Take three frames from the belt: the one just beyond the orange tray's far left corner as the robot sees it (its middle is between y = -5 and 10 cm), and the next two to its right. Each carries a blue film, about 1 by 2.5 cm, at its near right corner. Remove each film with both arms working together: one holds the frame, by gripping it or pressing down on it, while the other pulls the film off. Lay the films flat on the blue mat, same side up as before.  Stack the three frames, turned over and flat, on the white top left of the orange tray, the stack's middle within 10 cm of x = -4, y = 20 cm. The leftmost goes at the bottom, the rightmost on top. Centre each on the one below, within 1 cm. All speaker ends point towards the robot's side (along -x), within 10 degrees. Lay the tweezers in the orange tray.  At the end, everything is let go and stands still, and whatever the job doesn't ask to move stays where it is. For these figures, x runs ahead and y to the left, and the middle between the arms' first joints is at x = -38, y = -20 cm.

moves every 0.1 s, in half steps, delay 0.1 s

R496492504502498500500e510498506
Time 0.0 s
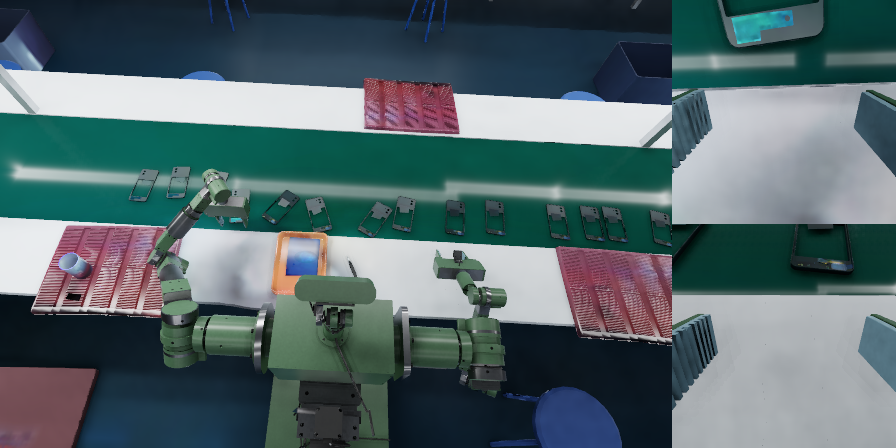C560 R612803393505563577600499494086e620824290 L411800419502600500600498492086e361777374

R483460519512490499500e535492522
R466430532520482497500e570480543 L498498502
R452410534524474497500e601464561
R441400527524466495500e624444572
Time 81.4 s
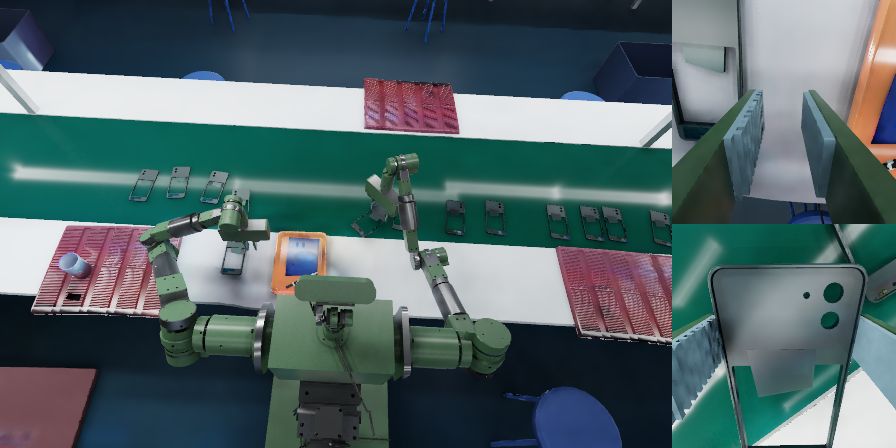C560 R550804435500600499565499424074e577780375 L432793392500600500600500503023e360760382

hold
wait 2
R500500500e500500500
R498496500502504500490e504500502
R494490502504508502490e508500502
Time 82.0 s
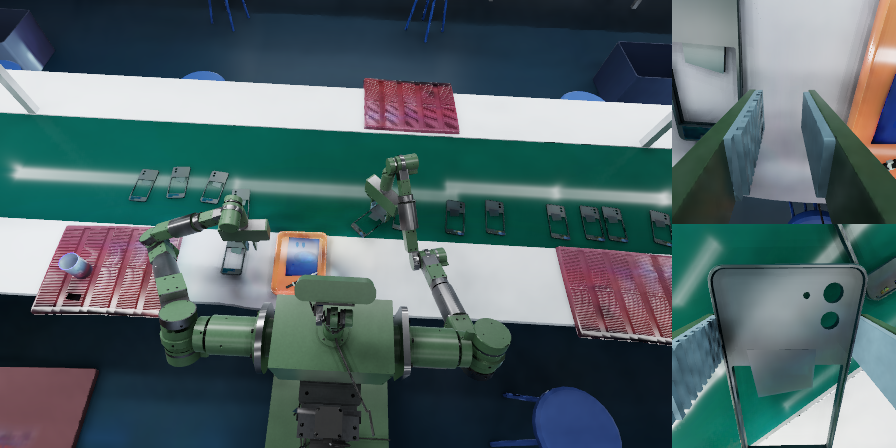C560 R549804435500600500564500424074e577780375 L432793392500600500600500503023e360760382

R490486502506510504490e514500503
R488484501508512504490e518500505
R486482499510514504490e522500507
R482480495510516504490e526498507
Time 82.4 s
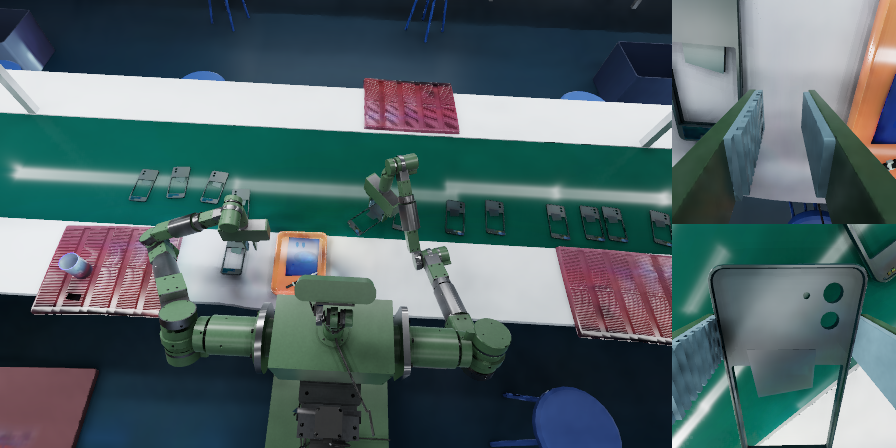C560 R546801435497600505557506418074e580780376 L432793392500600500600500503023e360760382

R481482489508516504490e528496509
R479484483506516504490e530496509
R479488479506518504490e534496508
R481492473504518506490e536496508
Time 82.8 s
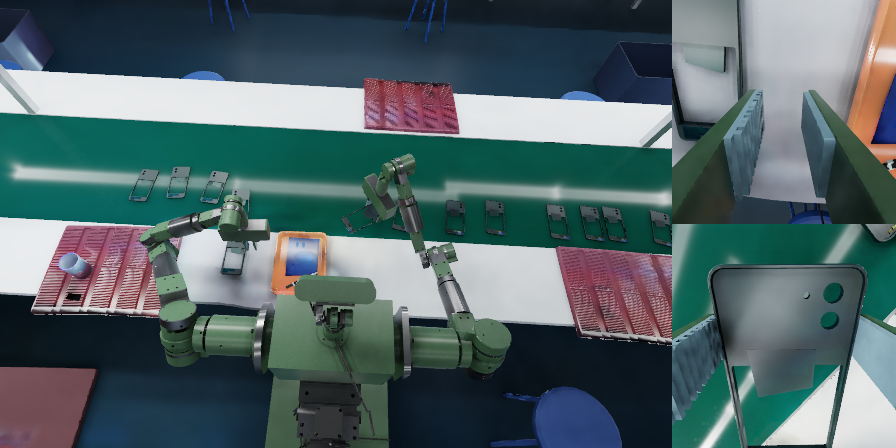C560 R542797432496599511545512411074e586779377 L432793392500600500600500503023e360760382

R482496465502516504490e536496506
R484502459500516502490e536494506
R486508453498516502490e538494506
R491512448496516502490e538494504
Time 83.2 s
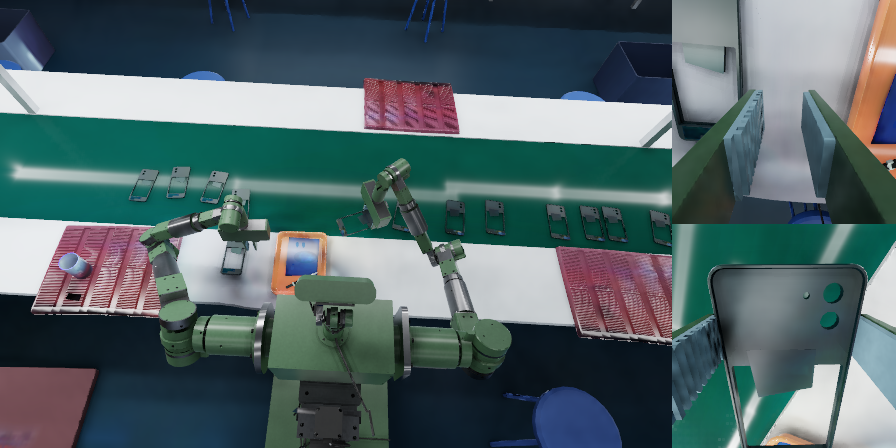C560 R538797423495599512532513406074e594778379 L432793392500600500600500503023e360760382

R495516446494514500490e536494504
R499520444492514498490e534494504
R503520444490514496490e532494502
R507520446490512496490e530494503
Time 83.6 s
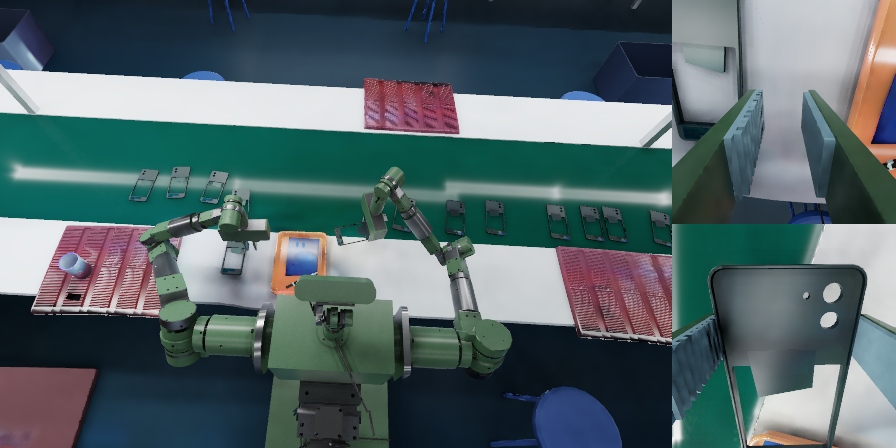C560 R537801411496600507521507402074e601777379 L432793392500600500600500503023e360760382

R510520449492512496490e528496501
R512518457492510496490e524496501
R510514465494508496490e518496501
R509510474496506496490e512496501
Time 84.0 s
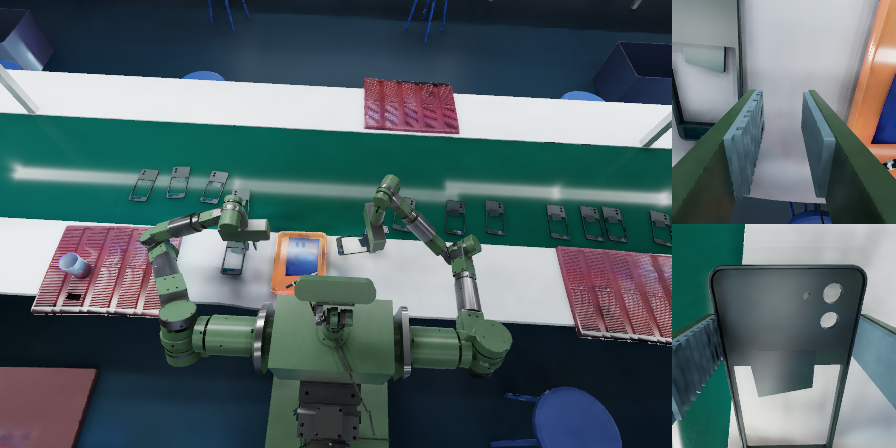C560 R539805402499600501513501401074e606776380 L432793392500600500600500503023e360760382

R503506484e506498500
R502502494e502500500
hold
hold
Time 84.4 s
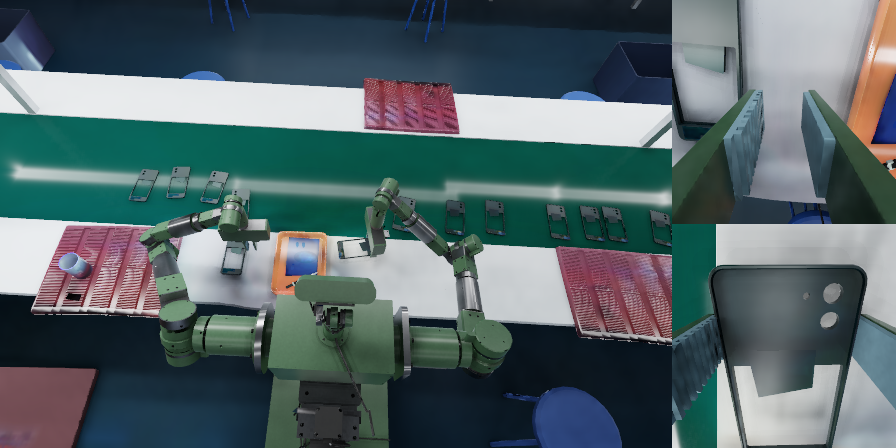C560 R540806400500600500512500401074e607776380 L432793392500600500600500503023e360760382

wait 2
R500506500
R500512500
R500512500
R500512500
R500510500e490518491
R500510500e490520491
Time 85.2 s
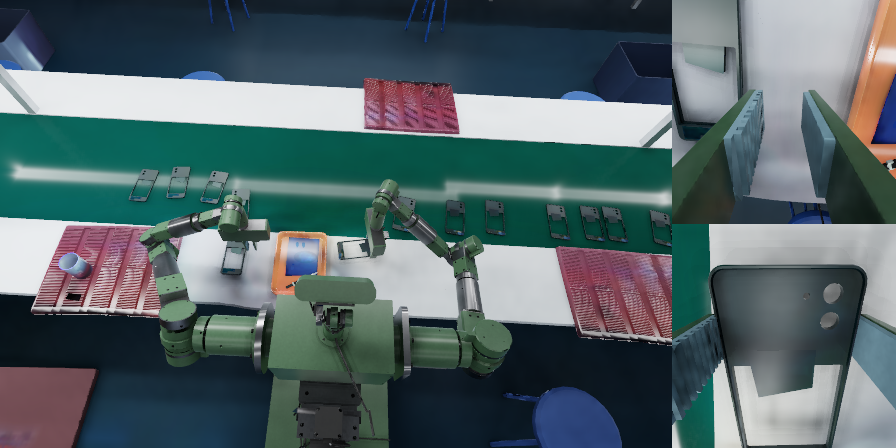C560 R540808401500600501511501401074e607778379 L432793392500600500600500503023e360760382

R498508500
R500506500
R500506500
R500506500
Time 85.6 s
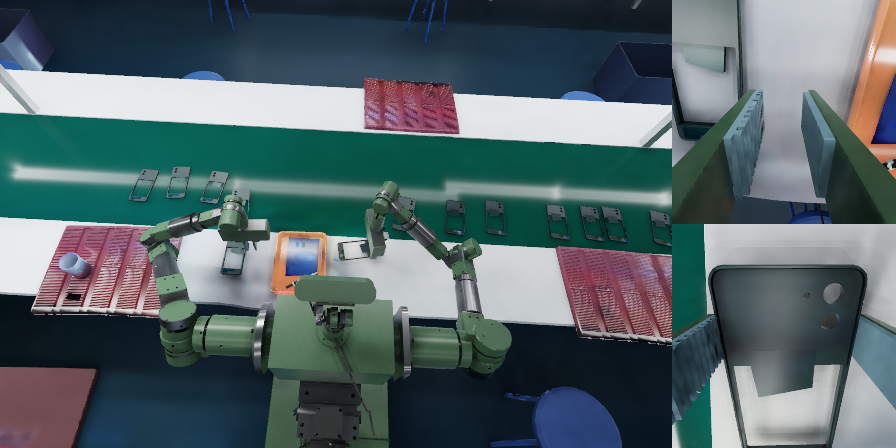C560 R540810400500600500512500401074e607780378 L432793392500600500600500503023e360760382

R500506500
R500506500
R500506500
R500506500
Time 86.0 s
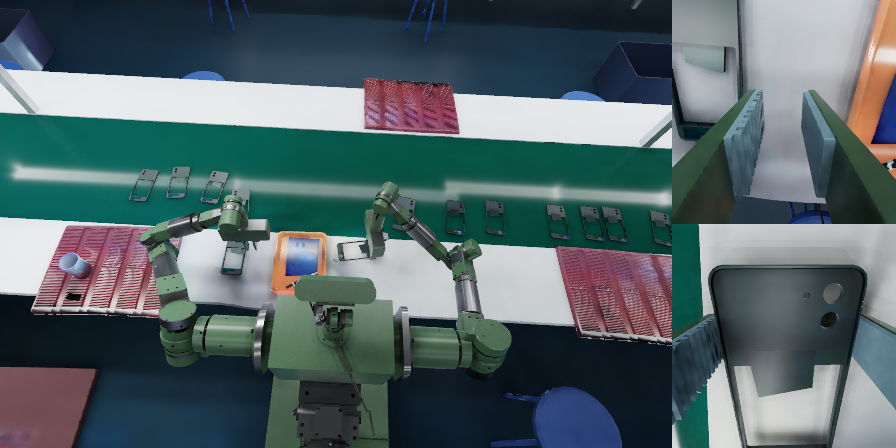C560 R540811400500600500512500401074e607781377 L432793392500600500600500503023e360760382

R500506500e494512494
R500506500e494512494
R498504498
R500504500
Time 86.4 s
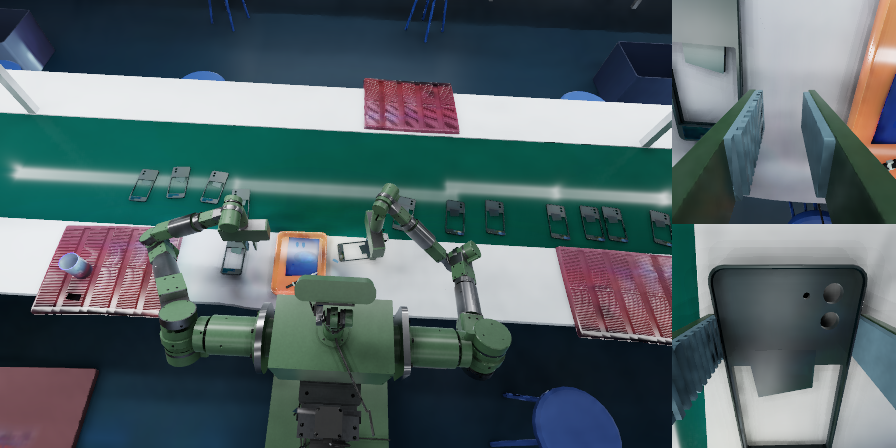C560 R540812400500600501512501401074e606782376 L432793392500600500600500503023e360760382

R500506500
R500504500
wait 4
L510502504e508504504
L539510512498498498500e535514516
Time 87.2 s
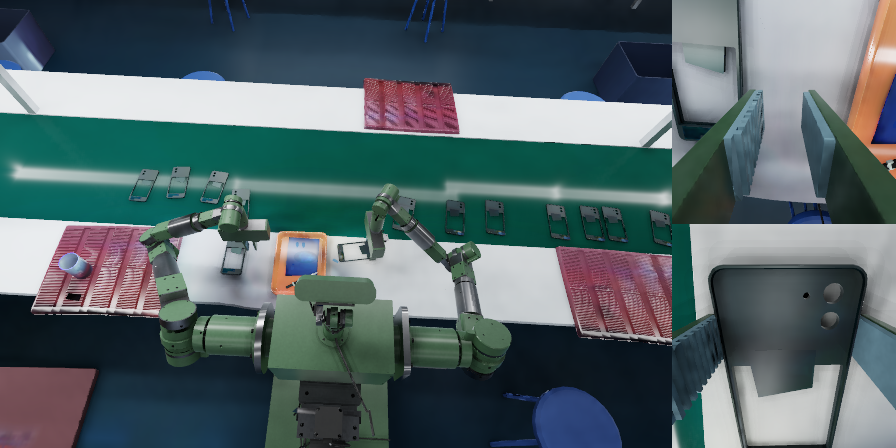C560 R540813400500600501512500401074e606783376 L432793392500600500600500503023e363761383

L575520522496494496500e571528529
L612528529496494496500e608538537
L641532525496494496500e638540537
L665534516498494498500e660538532
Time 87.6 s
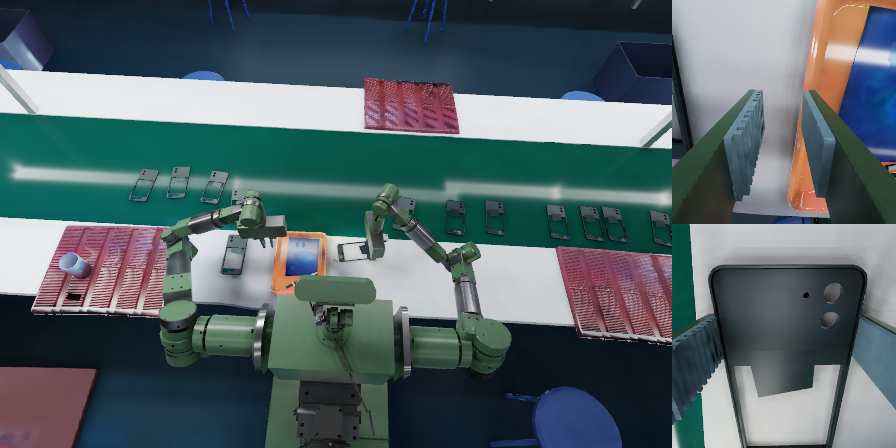C560 R540813400500600501512501401074e606783376 L453798397502600497600498508023e382767388

L676530503498496500500e675532521
L680522489500498500500e679522509
L673514477502498502500e672512496
L657506468502498502500e657502484
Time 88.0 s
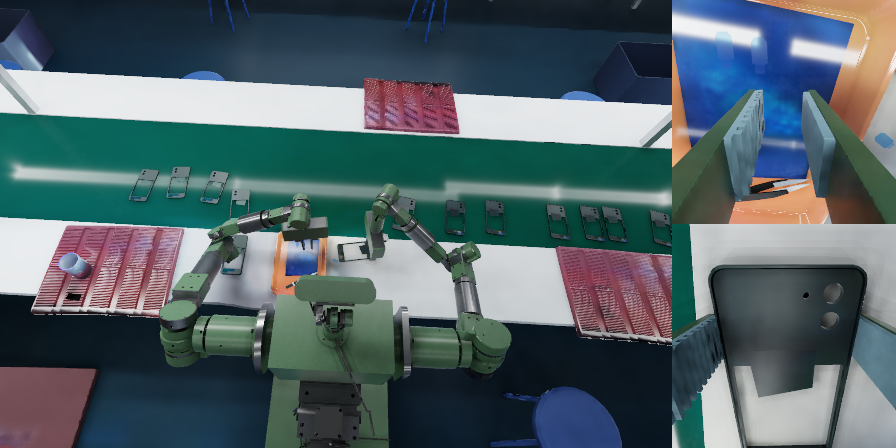C560 R540813400500600501512501401074e606783376 L489804397501600497599499511023e415772391

L632500465504498502500e633498479
L599496471e599494479
L559496479e559494485
L524496491e524498493
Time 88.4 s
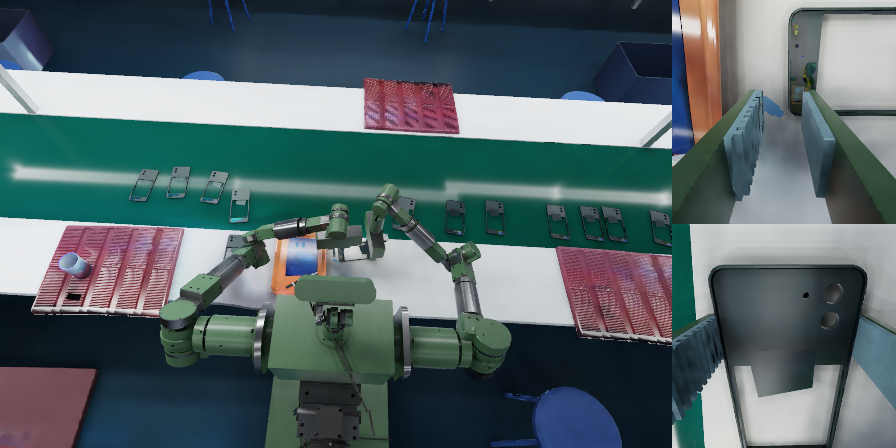C560 R540813400500600501512501401074e606783376 L511804390500600499599500512023e437771388

L506498498
L500500500
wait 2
L502514500e496502500
L504536500e488508501
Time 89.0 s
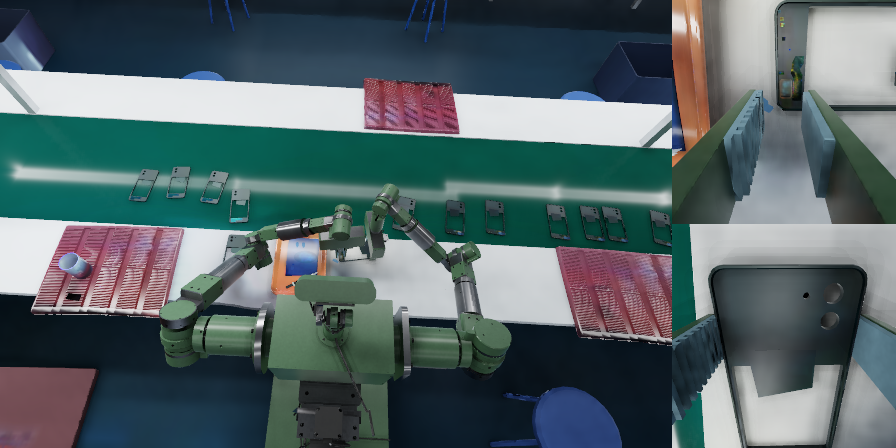C560 R540813400500600501512501401074e606783376 L511804390500600499599500512023e438772387

L504540500e488510499
L500522502e492506500
L500506500
hold
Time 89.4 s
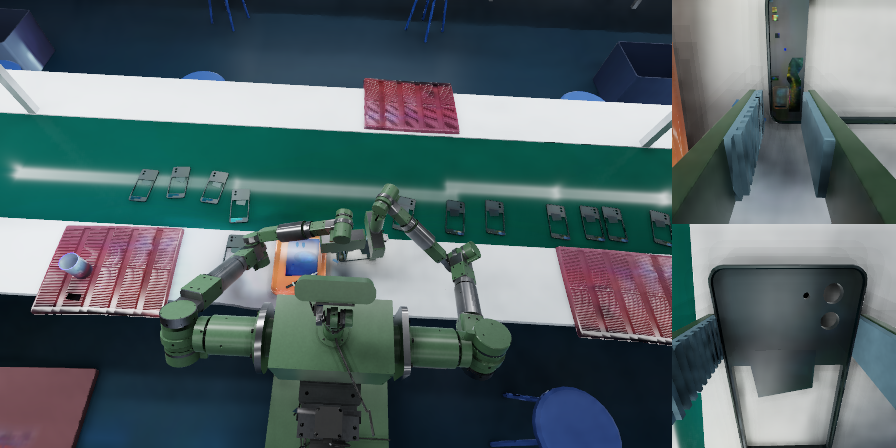C560 R540813400500600501512500401074e606783376 L512809390500600499599500512023e437773387

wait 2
L498502500
L498504500
L498506500e509522486
L500504500e513526481
L500506498
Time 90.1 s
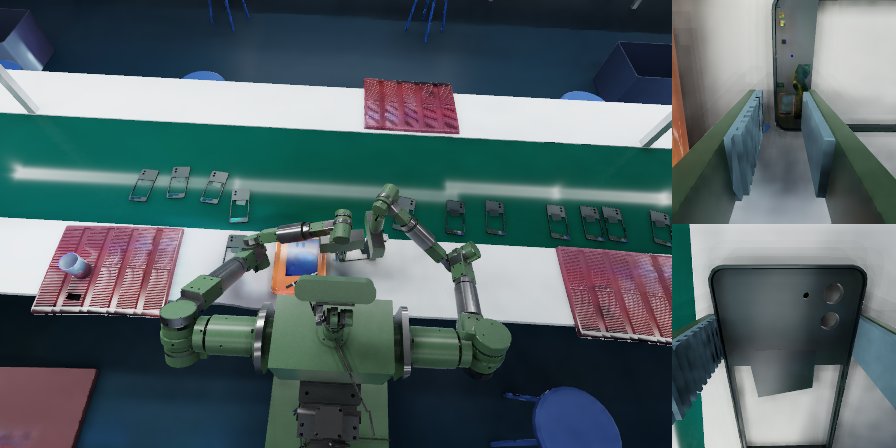C560 R540813400500600501512501401074e606783376 L511811391500600499599501513023e437775386

L500504500
L500504500
Le507514490
L500504500e509516488
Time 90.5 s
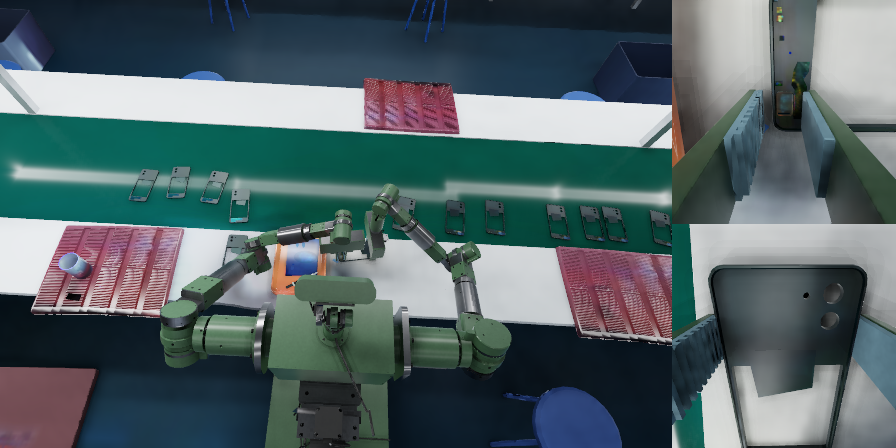C560 R540813400500600501512501401074e606783376 L511811391500600499599500513023e438777385

L500504498
L500502500
hold
hold
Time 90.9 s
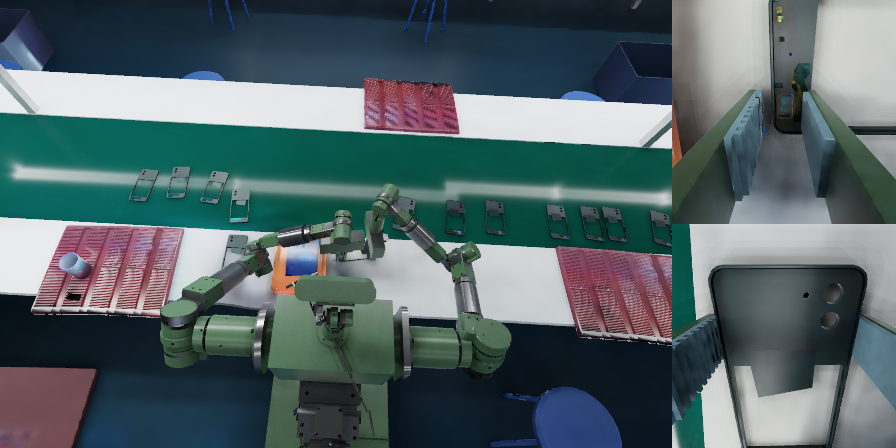C560 R540813400500600501512501401074e606783376 L511812391500600499599500512023e439779383

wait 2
L500500500500500500486
L500500500502500500486
L498496500502500500494
L500492500
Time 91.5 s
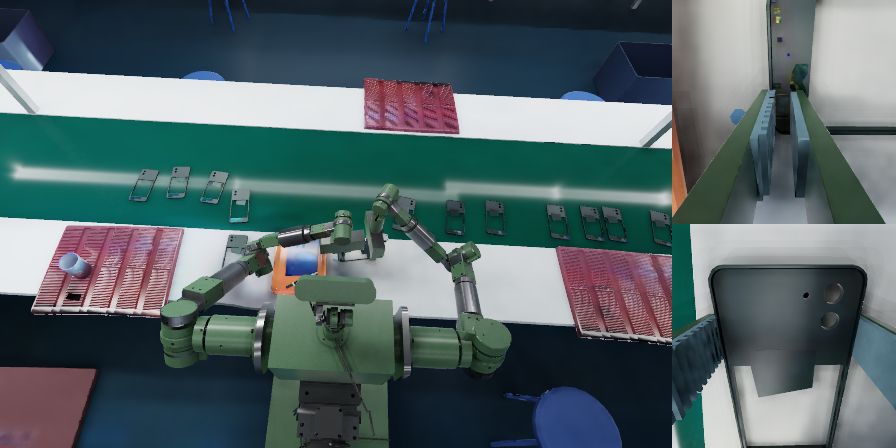C560 R540813400500600501512501401074e606783376 L511812391500600500599500512008e439778384

L500480500
L500470500
L479462511
L455458520500502500500
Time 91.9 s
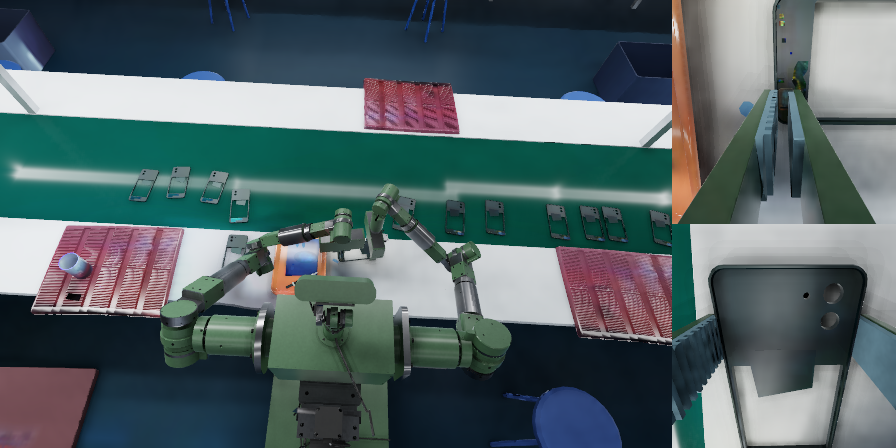C560 R540813400500600501512501401074e606783376 L510807391500600499599500512007e439777384

L445456527
L445456527
L469476516e467472524
L490494504e481478515
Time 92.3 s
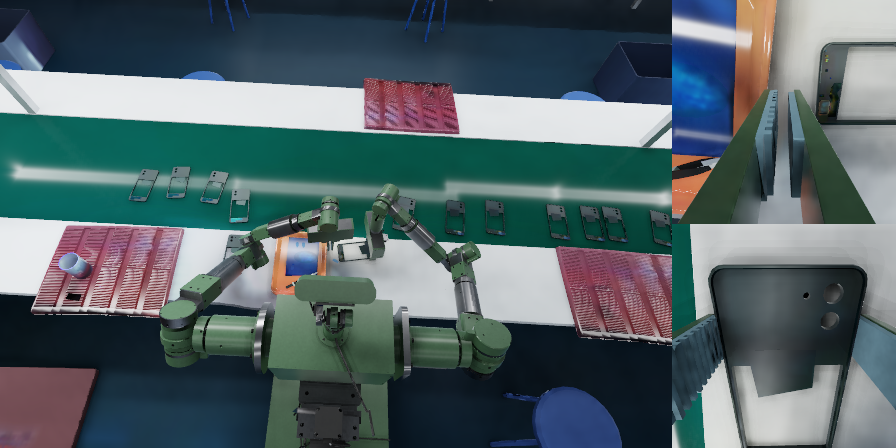C560 R540813400500600501512501401074e606783376 L500798396500600499599500511007e433773388

hold
hold
hold
hold
L504504496500486500512
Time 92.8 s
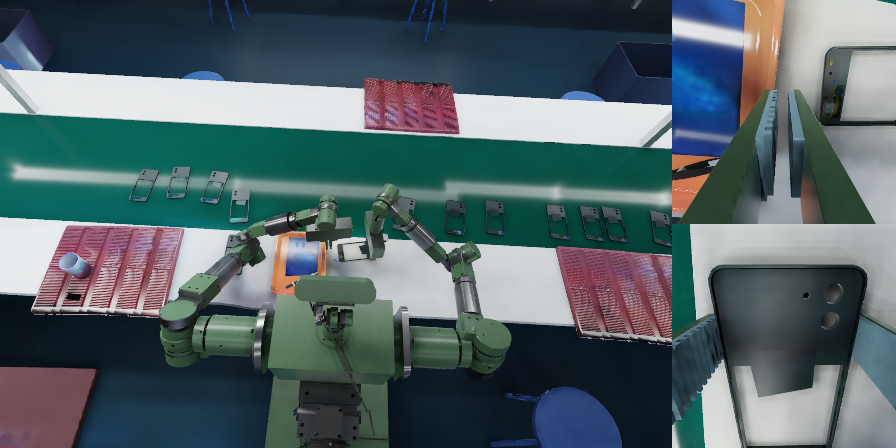C560 R540813400500600501512501401074e606783376 L500798396500600499599500511007e431772389

L506510494500470500512
L506512492500466500505
L506512490500466500500e500500500
L506512490500466500500e496496502
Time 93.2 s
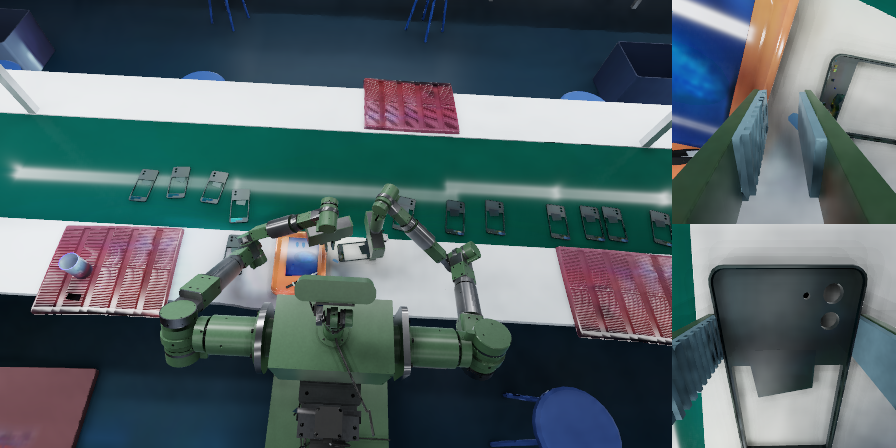C560 R540813400500600501512501401074e606783376 L501801394500600499594500535018e432774388

L506510492500466500500
L504506494500480500500
L504506494500484500500
L504508494500476500500e500500500
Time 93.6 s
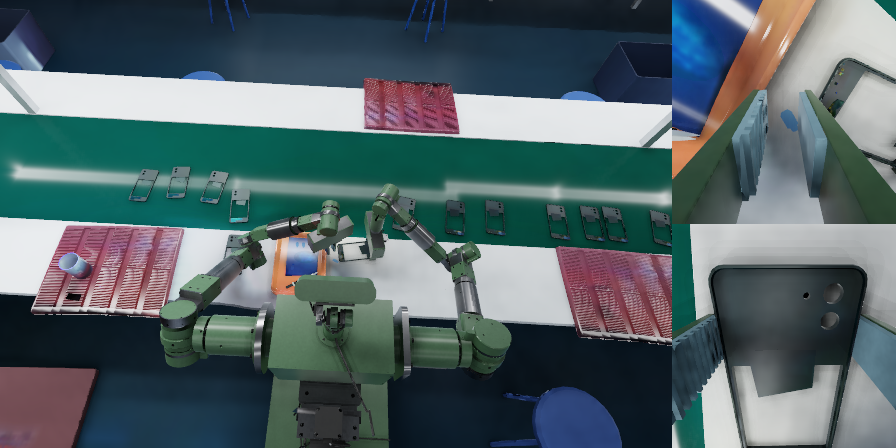C560 R540813400500600501512501401074e606783376 L502802393500600499585501552018e432774388

L504508492500478500500e496496502
L504506494500482500500
L504506496500480500500
L504506496500482500500
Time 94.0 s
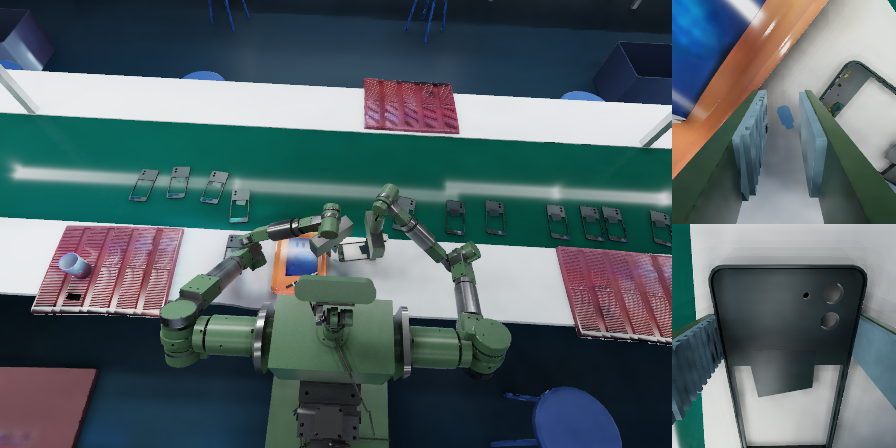C560 R540813400500600501512501401074e606783376 L502804392500600499575501566018e433775387

L504506494500486500500
L502506494500486500500
L502504496500486500500e496496502
L502504498500488500500e496494504
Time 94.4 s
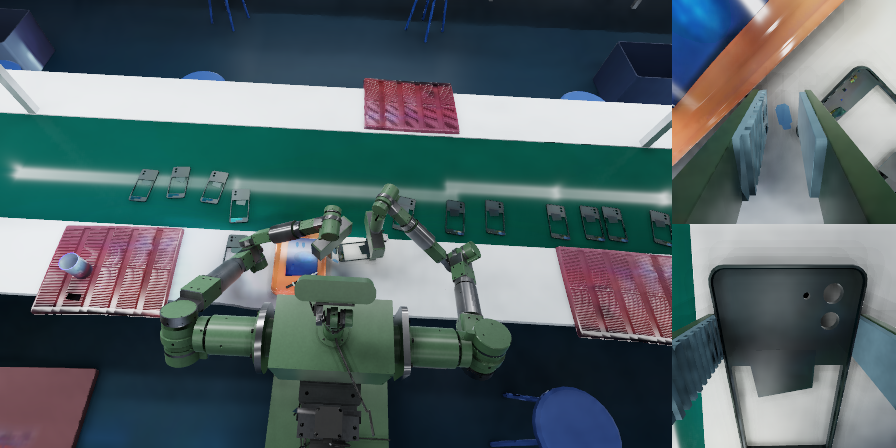C560 R540813400500600501512501401074e606783376 L503805390500600499568501574018e434777386

L504502498500490500500
L502504496500490500500
L502504496500490500500
L502502498500494500500
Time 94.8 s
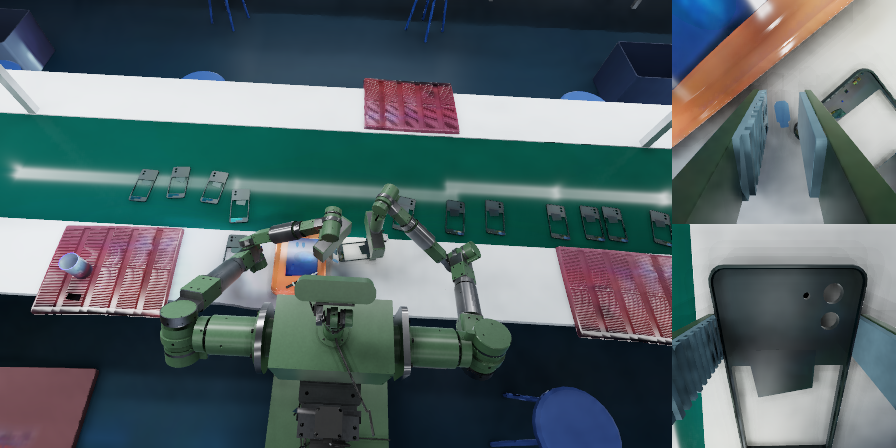C560 R540813400500600501512501401074e606783376 L503805390500600499562501579018e434777386

L502502498500494500500
L502504498500490500500
L502504496500490500500
L502504496500490500500
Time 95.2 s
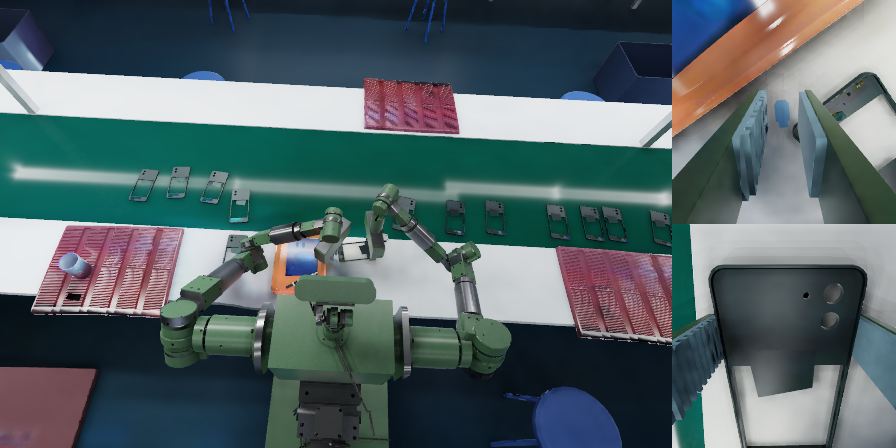C560 R540813400500600501512501401074e606783376 L504806390500600499557501582018e434778385

L502504496500490500500
L502502496500490500500
L502502498500490500500e513518485
Le511516487
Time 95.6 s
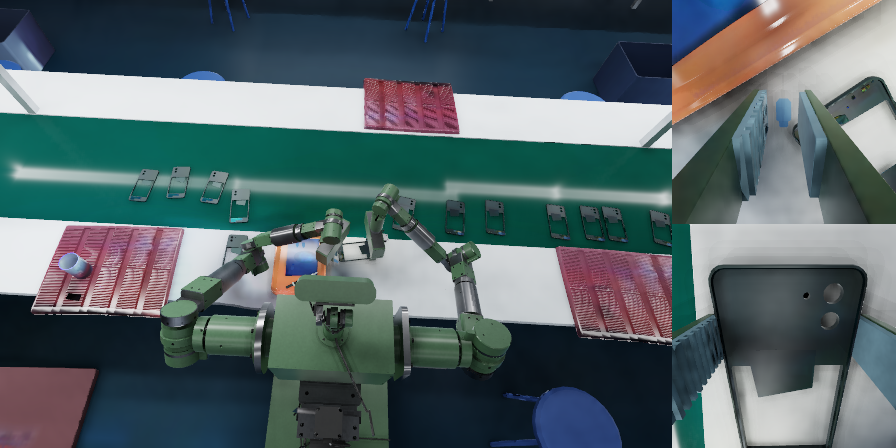C560 R540813400500600501512501401074e606783376 L504807389499600500550501586018e435779384

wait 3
L500502500
L500504500
L500506500
L500506498
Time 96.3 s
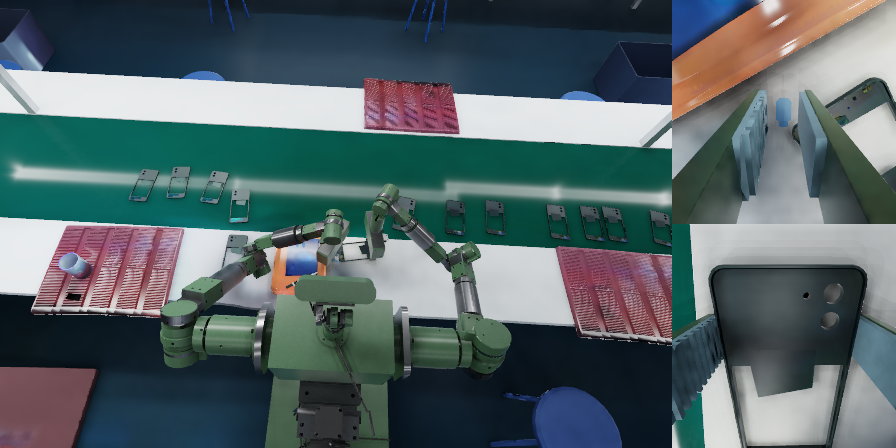C560 R540813400500600501512501401074e606783376 L504807389500600499550501587018e436781383

L500504500
L502504500
L502506500500502500500e506512490
L500504500e506512490
